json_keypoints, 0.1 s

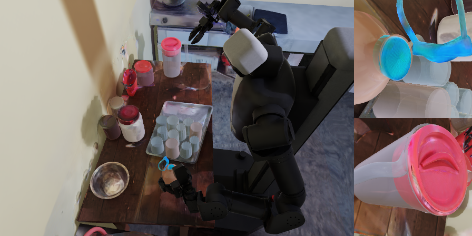R 327 -631 209, 60 41 -69, 42 -89 -17, 44. L 340 216 75, 47 -67 -58, -82 -57 -1, 92. Camera 243 688 1150, 8 -59 -80, -99 -13 0
{"right": {"points": [255.5, -680.5, 290.8, 313.8, -602.3, 213.9, 340.8, -659.2, 203.1]}, "left": {"points": [283.8, 296.2, 143.7, 293.7, 183.8, 74.2, 386.2, 247.6, 75.0]}}

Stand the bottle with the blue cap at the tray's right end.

{"right": {"points": [255.4, -680.5, 291.0, 313.5, -602.0, 214.1, 340.8, -659.5, 203.3]}, "left": {"points": [283.6, 296.7, 143.2, 310.0, 195.3, 74.4, 369.4, 236.8, 74.2]}}
